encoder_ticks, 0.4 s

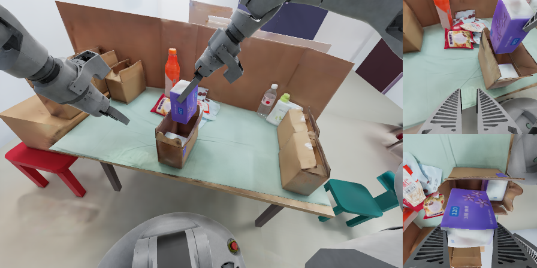R joints 65 -52 -105 -98 -102 57 -33, 581 -89 292, 25 46 -85, -88 48 0, 104. L joints -92 64 142 -126 -119 42 16, 506 137 236, 41 -33 -85, -62 -78 0, 34. Base. Head -15 45. Camera 45 11 603, 68 -24 -69, -22 -97 12
2787,1456,855,931,893,2700,1677,104,1002,2773,3666,612,695,2527,2232,34,0,0,2048,1882,2556

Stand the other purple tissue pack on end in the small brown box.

2760,1454,849,922,893,2679,1704,65,1002,2773,3666,612,695,2527,2232,34,0,0,2048,1882,2555
